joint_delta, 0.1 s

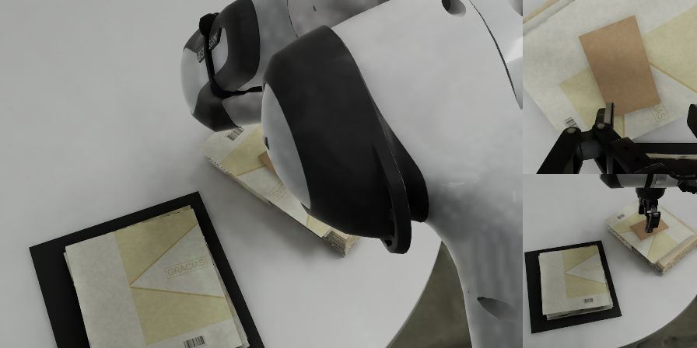R joints 16 42 -9 -108 12 150 -100, 621 68 120, 1 -1 -100, -99 -17 -1, 70. Camera 1 217 1032, 54 -9 -84, -17 -98 0

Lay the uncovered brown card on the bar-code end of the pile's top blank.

R411569561595432471318509
